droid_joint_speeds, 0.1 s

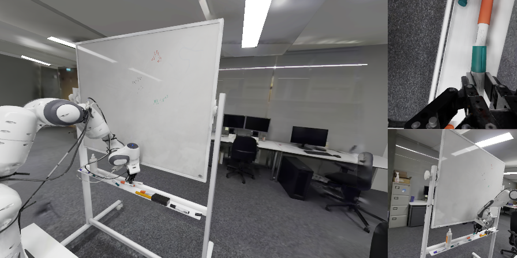R joints 2 21 -1 -129 40 156 42, 575 22 52, 18 24 -95, 95 20 23, 19. Camera -76 -698 669, 92 34 -19, 36 -93 8

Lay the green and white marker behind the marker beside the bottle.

[0.49, 0.10, 0.12, 0.03, -0.05, 0.37, 0.72, 1.00]
